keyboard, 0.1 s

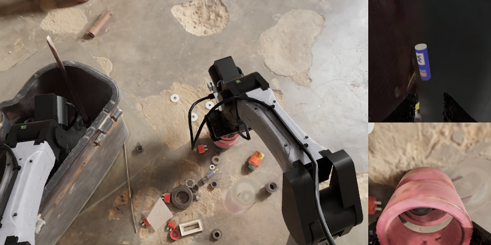R 112 814 251, 0 100 1, 95 0 31, 69. L -303 793 157, -27 96 -1, 81 22 -55, 27. Camera 877, 0 95 32, 100 0 0

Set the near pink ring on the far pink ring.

R> x11 L> a1 r13 w1 i1
